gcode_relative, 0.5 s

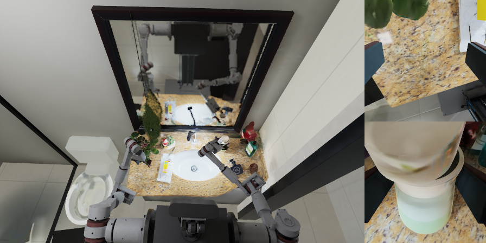R 638 -263 113, 59 -61 -53, -72 -70 0, 57. L 427 304 121, -3 -14 -99, -25 -96 14, 77. Camera -84 33 1395, 57 2 -82, 4 -100 1

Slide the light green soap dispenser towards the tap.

T1 G91 G1 X-2.4 Y1.8 Z12.8 A0.0 B0.0 C0.0 S48.2
T2 G91 G1 X0.0 Y0.0 Z0.0 A0.0 B0.0 C0.0 S78.2
